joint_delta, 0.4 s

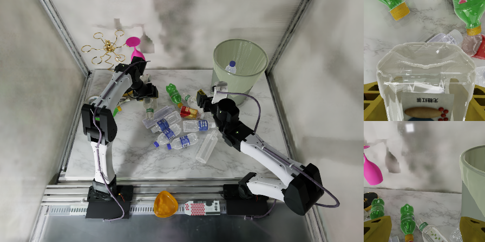R joints 38 65 46 11 22 8, 353 -128 312, 96 24 -13, 22 -97 -10, 62. L joints -15 121 114 -69 14 -19, 433 138 152, 15 -31 -94, 0 -95 31, 45. Camera -166 -6 965, 50 -1 -87, -1 -100 1

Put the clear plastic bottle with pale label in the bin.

R593513391776573442501 L469535612478627278488
